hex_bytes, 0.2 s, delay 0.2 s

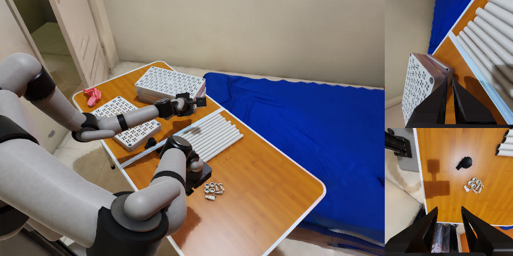R 2 701 397, 0 100 0, 72 0 70, 50. L -2 769 861, 43 68 60, 6 64 -77, 10. Camera 860, 0 73 69, 100 0 0

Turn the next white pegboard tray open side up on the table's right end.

80080080080080080070580D7828D58087EE7FAFFF
